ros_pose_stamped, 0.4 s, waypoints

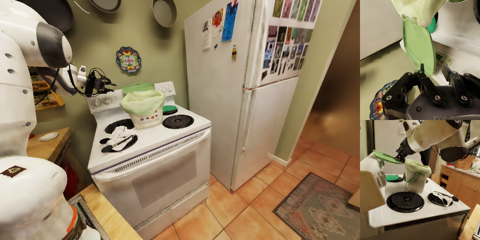R 535 522 285, 90 -11 -43, -32 49 -81, 45. Camera 83 -403 392, 73 54 -43, 56 -82 -9
pose: {position: {x: 0.5347, y: 0.5221, z: 0.2845}, orientation: {x: -0.399, y: 0.744, z: -0.310, w: 0.437}}
gripper: {position: 0.0455}

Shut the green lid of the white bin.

pose: {position: {x: 0.5634, y: 0.5257, z: 0.2606}, orientation: {x: -0.352, y: 0.744, z: -0.331, w: 0.461}}
gripper: {position: 0.0450}
